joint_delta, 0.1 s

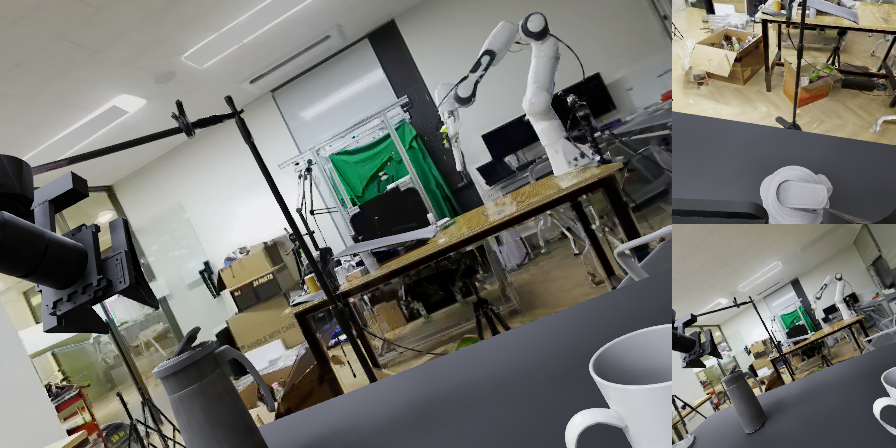R joints 14 117 123 -33 0 -1, 560 138 314, 87 22 -45, 25 -97 0, 74. Camera 111 -346 293, 93 36 2, 33 -84 -44

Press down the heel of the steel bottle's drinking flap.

R497450438501502501499
